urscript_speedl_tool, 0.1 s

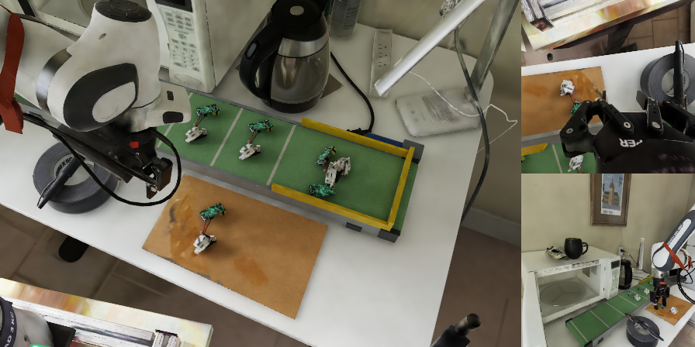R -220 723 425, -14 97 -17, -84 -3 54, 66. Camera 818, 0 85 53, 100 0 0

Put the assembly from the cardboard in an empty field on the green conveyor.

speedl(in_tool([-0.011, -0.147, 0.000, -0.05, -0.02, 0.14]), a=5)
rq_move(64)
